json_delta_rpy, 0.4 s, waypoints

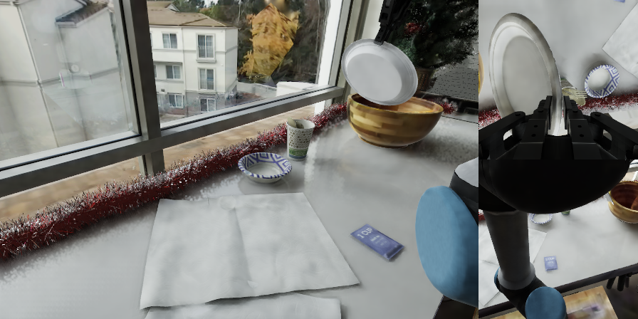R 449 -355 367, 18 19 -97, 0 98 19, 13. Camera 157 420 390, 64 -63 -45, -69 -72 3

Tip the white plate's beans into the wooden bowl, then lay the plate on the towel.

{"arm": {"position": {"x": -13.9, "y": 181.4, "z": -41.7}, "rotation": {"roll": -19.4, "pitch": 3.4, "yaw": 18.8}, "grip": 0.00}}
